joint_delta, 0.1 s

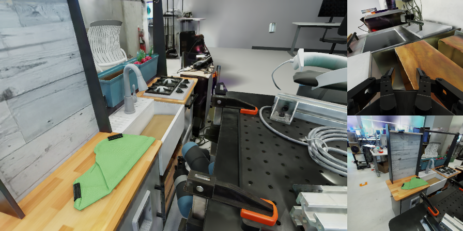R joints -142 61 -87 -25 -161 236, 522 279 126, 42 -87 -25, 13 33 -93, 42. Camera 332 905 752, 28 -83 -49, -95 -32 0

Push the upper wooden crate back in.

R496500501494500495501
